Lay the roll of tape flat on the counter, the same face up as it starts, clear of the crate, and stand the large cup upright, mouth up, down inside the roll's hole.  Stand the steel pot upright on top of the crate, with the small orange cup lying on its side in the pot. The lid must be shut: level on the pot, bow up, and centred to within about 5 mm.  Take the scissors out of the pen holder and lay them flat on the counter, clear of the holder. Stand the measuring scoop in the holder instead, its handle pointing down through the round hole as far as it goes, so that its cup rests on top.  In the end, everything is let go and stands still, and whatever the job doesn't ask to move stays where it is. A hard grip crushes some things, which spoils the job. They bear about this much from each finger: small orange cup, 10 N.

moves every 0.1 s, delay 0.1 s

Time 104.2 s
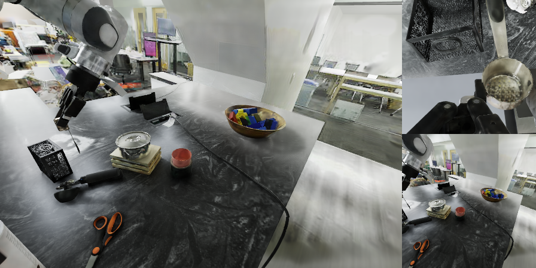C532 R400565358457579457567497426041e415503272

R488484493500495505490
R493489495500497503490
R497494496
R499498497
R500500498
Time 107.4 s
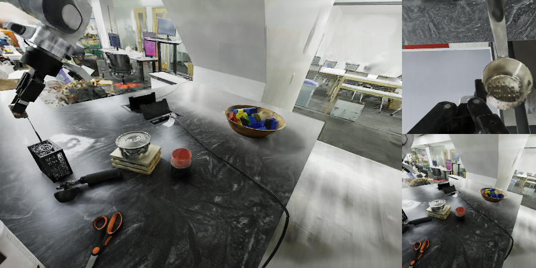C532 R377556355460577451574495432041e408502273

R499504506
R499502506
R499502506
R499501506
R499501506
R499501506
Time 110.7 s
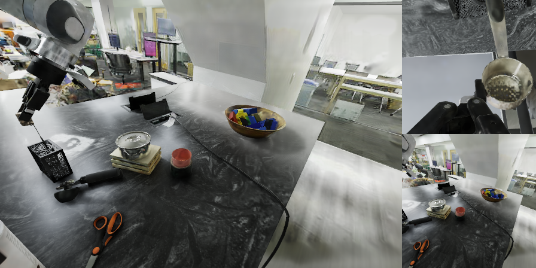C532 R377562357460578452572494431041e408502273

R499500502
R499499502
R499499502
R498499502
R498499502
R498499502
R499508502
R499516501
R499530501
R499541500
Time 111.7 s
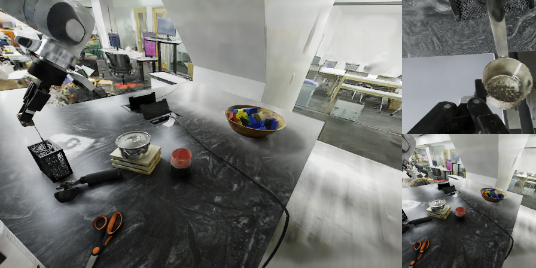C532 R377564357460578452572495431041e408503273

R500547499
R501549497
R502541497
R502533496
R503521496
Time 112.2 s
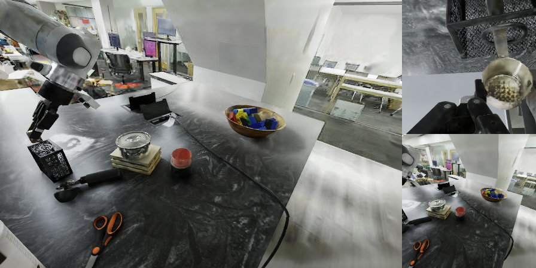C532 R376579358458577452571496430041e409504275

R503514497
R504508497
R504505498
R504504498
R504504498
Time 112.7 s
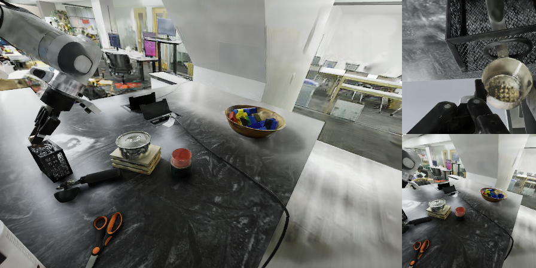C532 R376583357458577452571496430041e409504275

R504504498
R504504498
R504504498
R503503498
R501501498
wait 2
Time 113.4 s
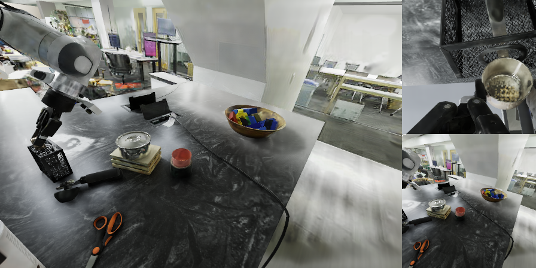C532 R377584357460578452572495431041e409504275

hold
hold
hold
hold
hold
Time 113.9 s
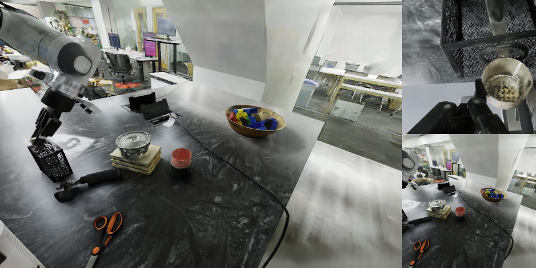C532 R377584357460578452572495431041e409504275

hold
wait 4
R500500501500500500514
R500500501500500500513
R500500501500500500513
R500500501500500500507
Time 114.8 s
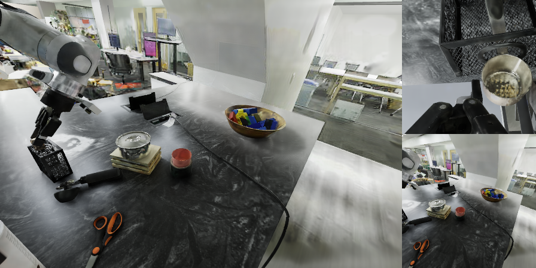C532 R377584357460578452572495431050e409504275

R502493504
R505486507
R510469513
R514453516
R513446514
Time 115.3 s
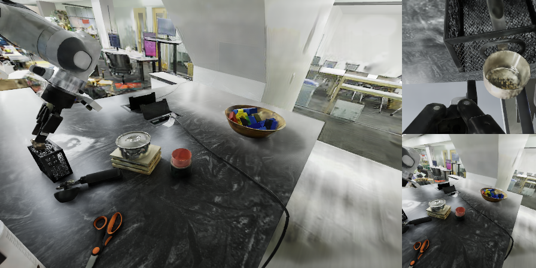C532 R378580359460579453572496431054e409504275

R509448512
R505461508497500500500
R502472506496500500500
R500484504496500501500
R500491503496500501500
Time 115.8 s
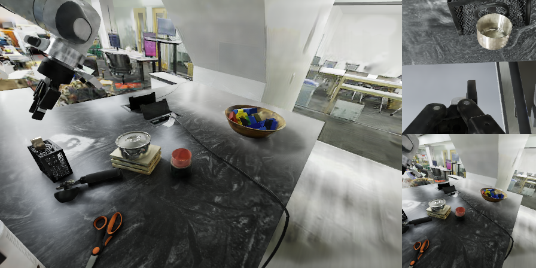C532 R381563361460580455572497431054e410505275

R499496503496500500500
R499498502496500500500
R499499501496500500500
R499499500496500500500
R499499500496500500500
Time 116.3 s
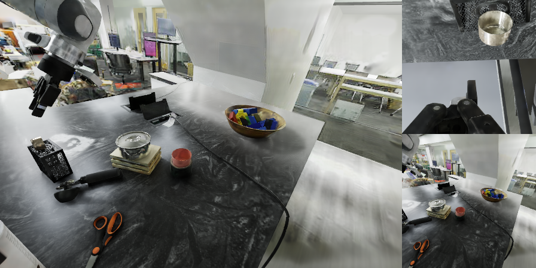C532 R381561362460580455572497431054e410506277

R499499500496500500500
R499499502497500500500
R500499503
R500498503
R500498502
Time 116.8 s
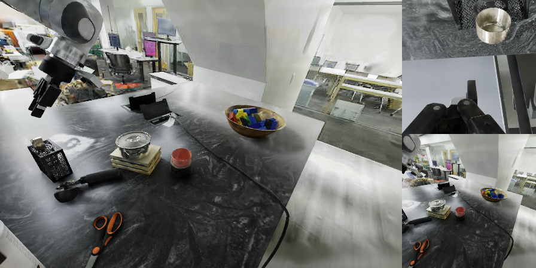C532 R381561362460578452572495431054e410508279

R500498501
hold
hold
hold
hold
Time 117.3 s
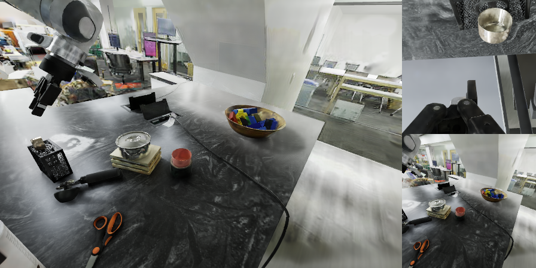C532 R381561362460578452572495431054e410509280

hold
hold
hold
hold
hold
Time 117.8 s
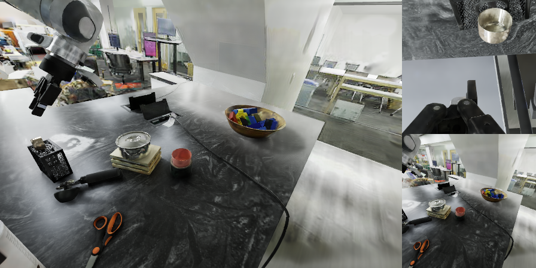C532 R381561362460578452572495431054e410509280

hold
hold
hold
hold
hold
